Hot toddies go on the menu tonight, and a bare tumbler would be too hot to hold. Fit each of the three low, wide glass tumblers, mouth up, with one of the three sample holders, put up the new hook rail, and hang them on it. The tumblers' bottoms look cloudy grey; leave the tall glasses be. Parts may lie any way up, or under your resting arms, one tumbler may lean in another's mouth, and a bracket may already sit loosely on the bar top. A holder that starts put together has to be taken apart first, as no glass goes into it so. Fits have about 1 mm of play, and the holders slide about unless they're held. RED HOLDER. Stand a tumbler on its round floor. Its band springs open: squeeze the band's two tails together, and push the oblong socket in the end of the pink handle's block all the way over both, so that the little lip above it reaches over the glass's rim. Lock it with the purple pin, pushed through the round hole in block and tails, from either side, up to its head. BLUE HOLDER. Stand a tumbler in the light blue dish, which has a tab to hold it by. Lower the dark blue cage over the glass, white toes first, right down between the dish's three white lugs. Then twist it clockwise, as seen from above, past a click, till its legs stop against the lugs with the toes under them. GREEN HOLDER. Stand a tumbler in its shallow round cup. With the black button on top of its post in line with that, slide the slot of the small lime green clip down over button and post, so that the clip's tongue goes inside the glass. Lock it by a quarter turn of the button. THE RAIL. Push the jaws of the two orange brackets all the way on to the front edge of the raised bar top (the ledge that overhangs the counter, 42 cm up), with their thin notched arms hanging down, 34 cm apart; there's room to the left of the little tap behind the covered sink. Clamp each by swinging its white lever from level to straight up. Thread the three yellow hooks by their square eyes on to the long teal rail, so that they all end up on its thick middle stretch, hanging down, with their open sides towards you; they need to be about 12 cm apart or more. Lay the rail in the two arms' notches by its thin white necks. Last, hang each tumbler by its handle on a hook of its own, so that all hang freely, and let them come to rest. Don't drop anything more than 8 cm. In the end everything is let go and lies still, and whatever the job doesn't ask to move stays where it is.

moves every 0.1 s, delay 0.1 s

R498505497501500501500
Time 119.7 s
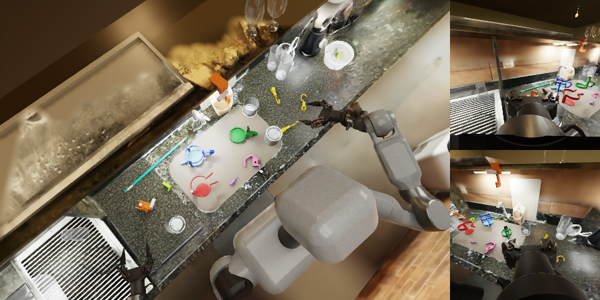C573 R589763374430559541549498587090e674729258 L414764236475529593596497527090e512781159

R496510495501500502500
R495513492500501503500e499486487
R495513492501501503500e500482487
R497517489
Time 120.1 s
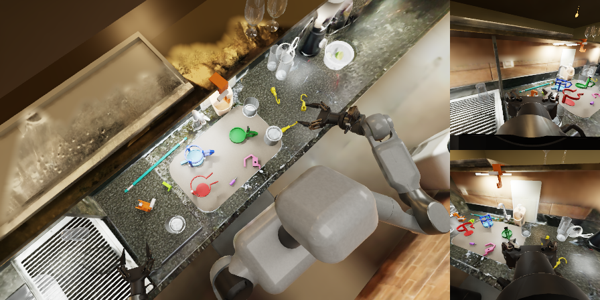C573 R587766372428555543550498587090e674727254 L414764236475529593596497527090e512781159

R497516490500501502500
R496513492
R497509494e499495494
R496508495501500502500e499495494
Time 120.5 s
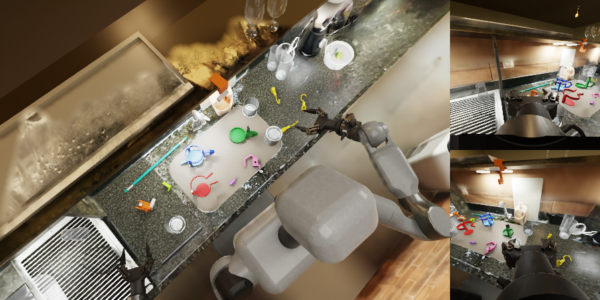C573 R585771369427553544551498586090e672726250 L414764236475529593596497527090e512781159

R496512493501500503500
R496515491
R495513492500501503500
R494512492501501503500
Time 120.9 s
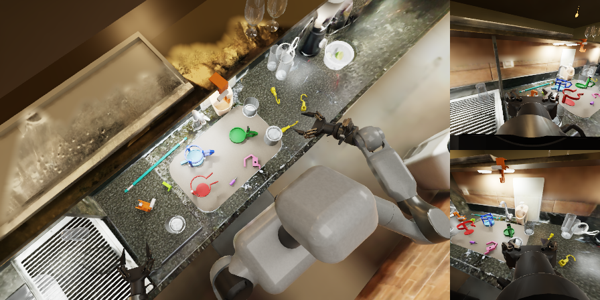C573 R584776367426550544551499586090e671726247 L414764236475529593596497527090e512781159

R495513492501501503500
R495512492501500503500
R497509495
R497509496500501502500
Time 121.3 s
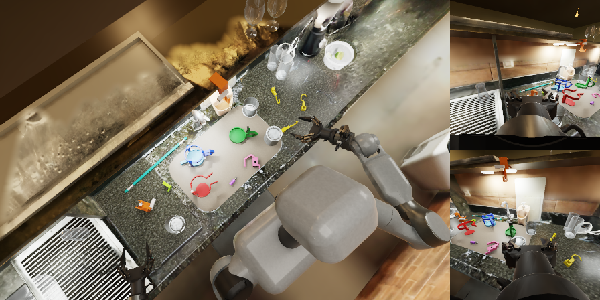C573 R582780364424547545551499586090e670728244 L414764236475529593596497527090e512781159

R497511495501501502500
R496513493501501503500
R496513493501501503500
R496513493501501503500
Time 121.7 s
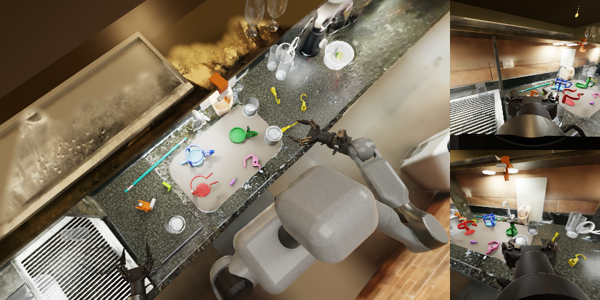C573 R580784361423543547551499586090e668730242 L414764236475529593596497527090e512781159

R496513493
R497512494500501502500
R498509496
R499509497501501502500
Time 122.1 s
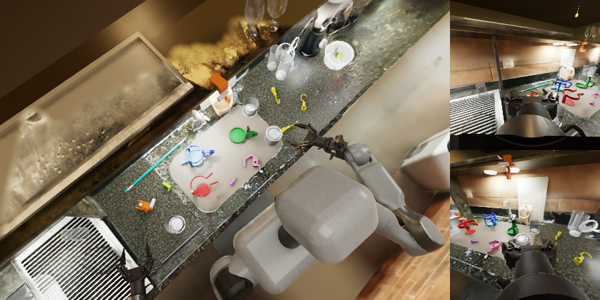C573 R578788359422541547552500585090e667732239 L414764236475529593596497527090e512781159

R498508496
R498509496500501502500
R498508496
R499508497500501501500
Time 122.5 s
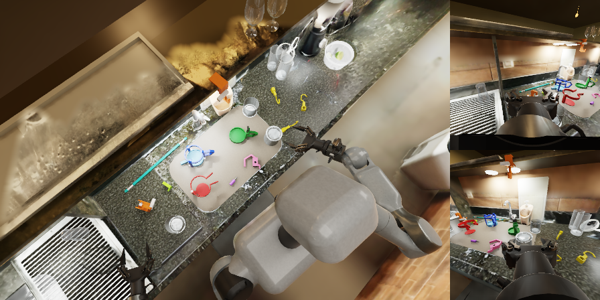C573 R577791357421538548552500585090e666733238 L414764236475529593596497527090e512781159

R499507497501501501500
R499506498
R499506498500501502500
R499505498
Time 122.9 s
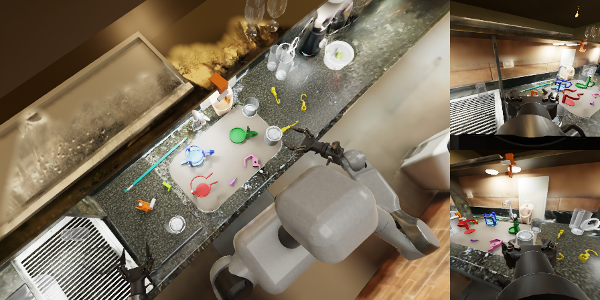C573 R576793356421536549553500585090e665734237 L414764236475529593596497527090e512781159

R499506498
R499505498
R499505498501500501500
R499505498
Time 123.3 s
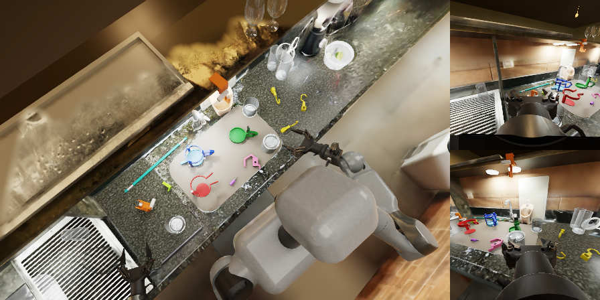C573 R576795355421535550553500585090e664735236 L414764236475529593596497527090e512781159

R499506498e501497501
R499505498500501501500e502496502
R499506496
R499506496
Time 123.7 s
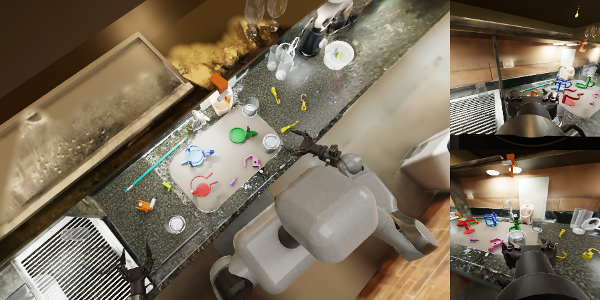C573 R575796355421534550554500584090e664735236 L414764236475529593596497527090e512781159

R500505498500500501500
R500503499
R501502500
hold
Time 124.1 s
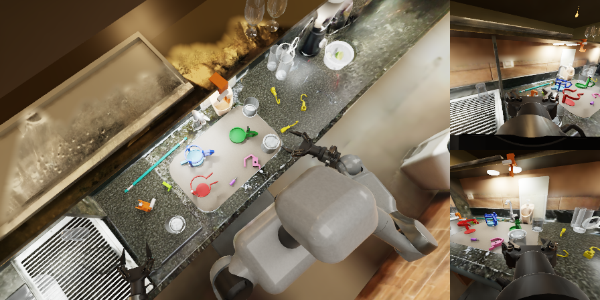C573 R575797354420533550554501584090e664735236 L414764236475529593596497527090e512781159

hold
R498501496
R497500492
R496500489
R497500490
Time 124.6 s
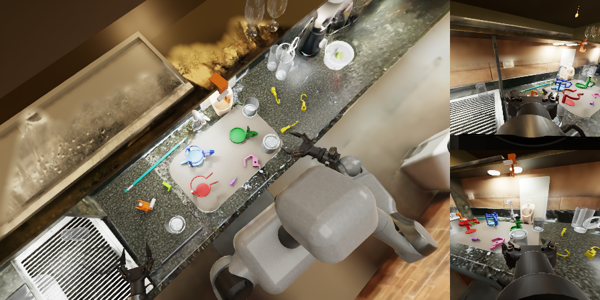C573 R574797352420533550553500585090e663734235 L414764236475529593596497527090e512781159

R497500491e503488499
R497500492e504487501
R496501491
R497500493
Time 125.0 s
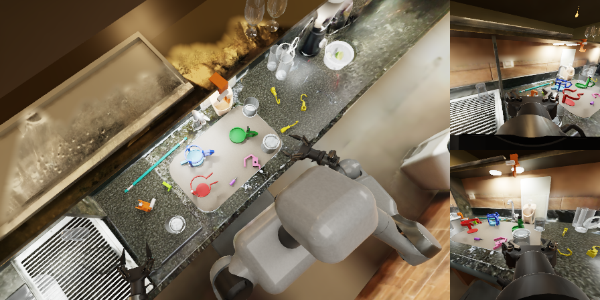C573 R573798349420533550554501584090e663731233 L414764236475529593596497527090e512781159

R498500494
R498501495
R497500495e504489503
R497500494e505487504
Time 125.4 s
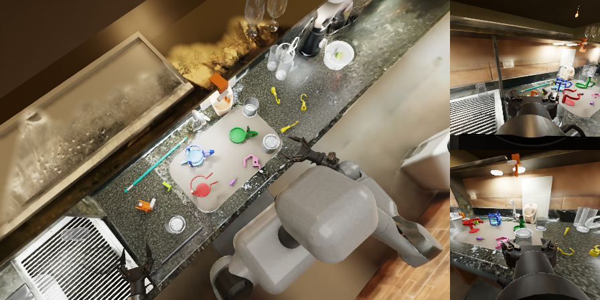C573 R573797347421533551554500584090e663730233 L414764236475529593596497527090e512781159

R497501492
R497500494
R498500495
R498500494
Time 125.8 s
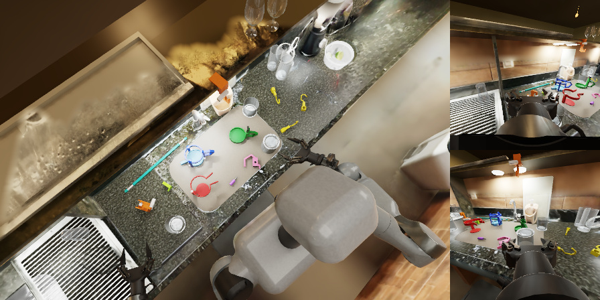C573 R572798345420533550554501584090e664727233 L414764236475529593596497527090e512781159

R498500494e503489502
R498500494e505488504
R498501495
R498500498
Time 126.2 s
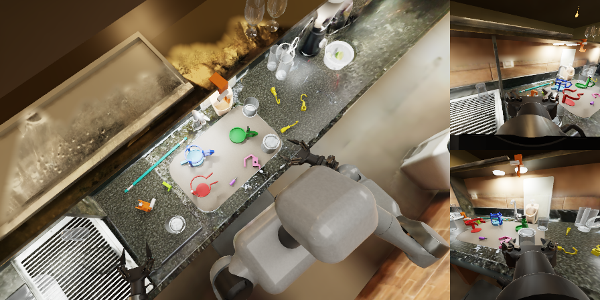C573 R571798343420533551554501584090e665724233 L414764236475529593596497527090e512781159

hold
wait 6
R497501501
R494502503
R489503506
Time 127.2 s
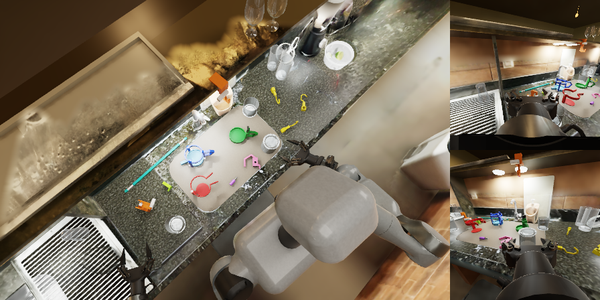C573 R570798344421534550554501584090e665725234 L414764236475529593596497527090e512781159

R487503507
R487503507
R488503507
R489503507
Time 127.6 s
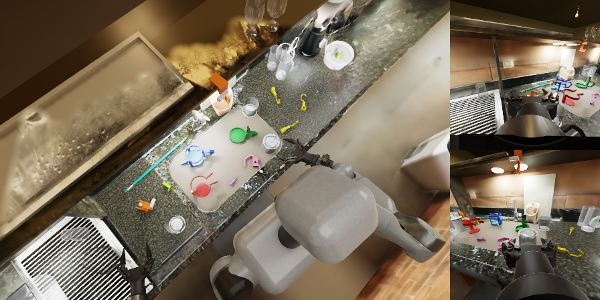C573 R565800346420534550554501584090e666730237 L414764236475529593596497527090e512781159

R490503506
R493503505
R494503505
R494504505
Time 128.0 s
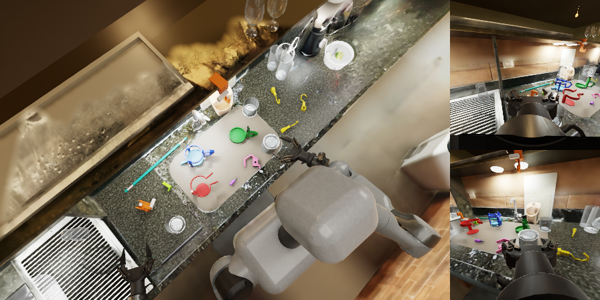C573 R562801348420533550554501584090e667734240 L414764236475529593596497527090e512781159

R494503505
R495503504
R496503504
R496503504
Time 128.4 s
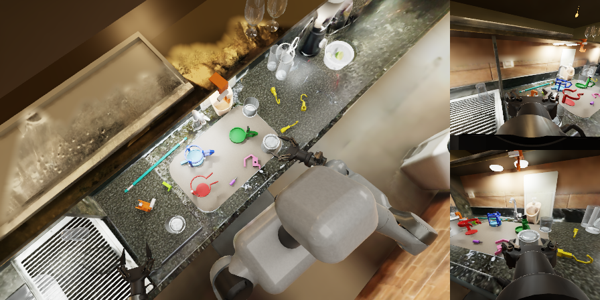C573 R560802350420533550554501584090e667736242 L414764236475529593596497527090e512781159

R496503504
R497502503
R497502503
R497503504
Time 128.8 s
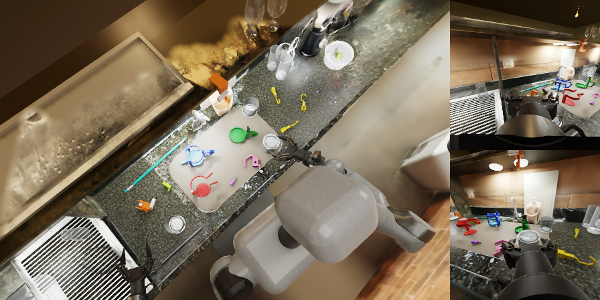C573 R558802351420533550554501584090e667738243 L414764236475529593596497527090e512781159

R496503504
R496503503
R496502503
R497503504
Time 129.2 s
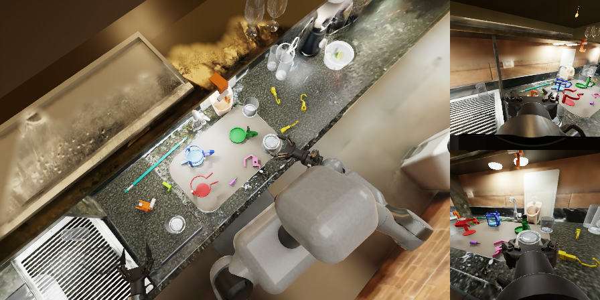C573 R557803351420533550554501584090e667740245 L414764236475529593596497527090e512781159

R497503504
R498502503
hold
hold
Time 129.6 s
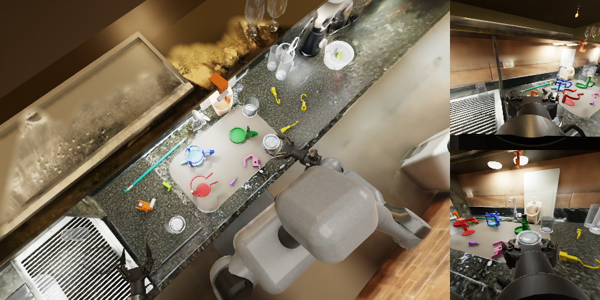C573 R556804352420533550554501584090e667741246 L414764236475529593596497527090e512781159

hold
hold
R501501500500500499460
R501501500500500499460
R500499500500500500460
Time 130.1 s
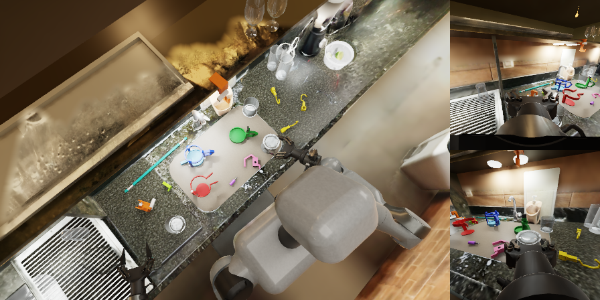C573 R556804353420534550554501584075e667742246 L414764236475529593596497527090e512781159

R500499500500500500460
R500499500500500500460
R500499500500500500460
hold
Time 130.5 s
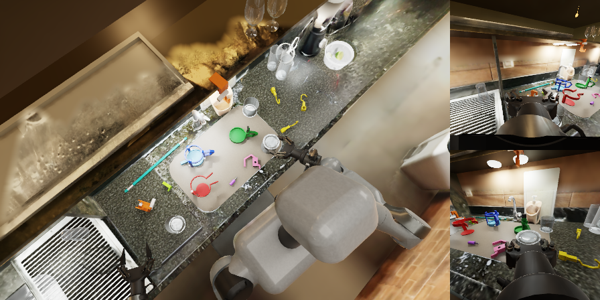C573 R556804352421534550554501584075e667741246 L414764236475529593596497527090e512780159

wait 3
R499496500 L504500504501501502500
R498492500499500501490 L509500509501503503500
R497488500498500501490 L511500512501504504500e510490489
R496487500 L511500512502504505500e511485483
R496486499499500501490 L512503510501504504500
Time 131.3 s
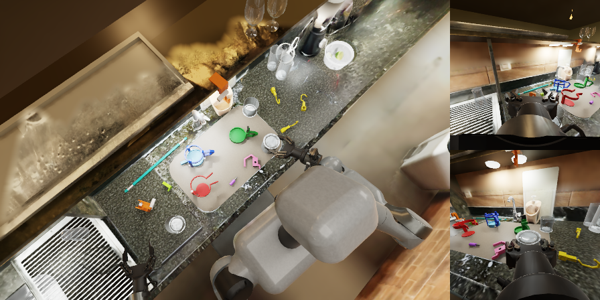C573 R556802352421535550554503584075e667740246 L417764239478525594597502523090e515779157

R496487499 L512502511501504503500
R496487500499500502490 L511500510501503503500e507489489
R495490500497500502490 L511500510501503504500e508486486
R494493500496500502490 L512502510500504504500
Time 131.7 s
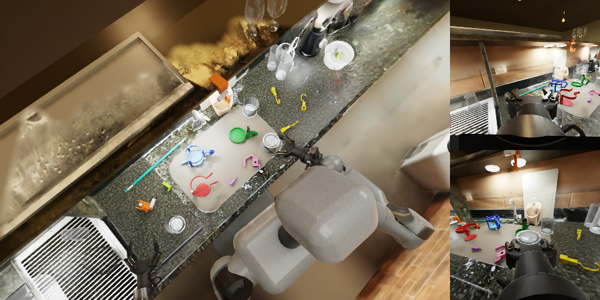C573 R555798352421536549555507583075e668739246 L422764243481522596598507518090e518776154

R493492499496500503490 L511500512502504504500
R492492499496501503490 L511500512502503504500
R492492499496501503490 L512501511502503504500e505491492
R491491500496500503490 L512500511502504504500e504488489
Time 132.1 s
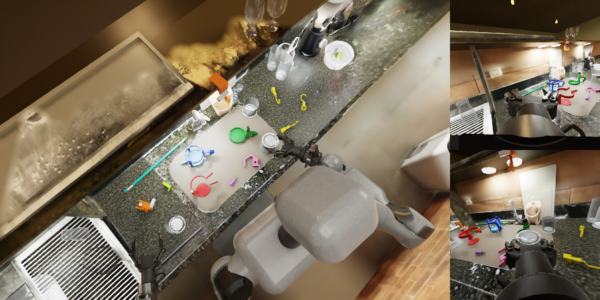C573 R553797351420537547555515582075e668739247 L426763248484518597598513514090e520775153

R493492500497500502490 L511502510500504503500
R492492501497500502490 L510500511501503504500
R492493500496500503490 L511499511501503504500
R492492500496500503490 L511499511502504504500e502495496
